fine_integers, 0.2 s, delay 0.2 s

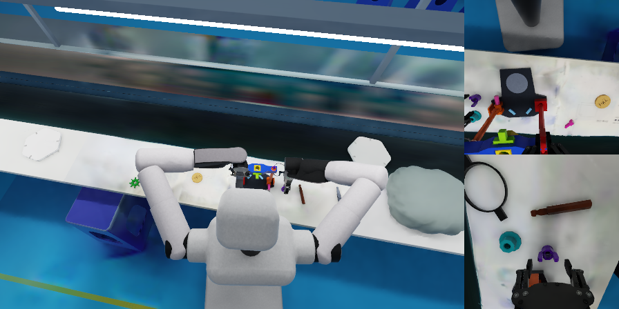R 365 -208 57, -1 0 -100, -100 7 1, 58. L 353 31 208, 18 -1 -98, 5 100 0, 10. Camera -113 34 1297, 47 3 -88, 2 -100 -2
36508,-20832,5740,21388,-22896,-32,5814,35252,3132,20838,757,29621,-104,985

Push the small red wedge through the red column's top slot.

36524,-20830,5751,21384,-22908,-15,5854,35707,3171,20929,750,29583,-84,0
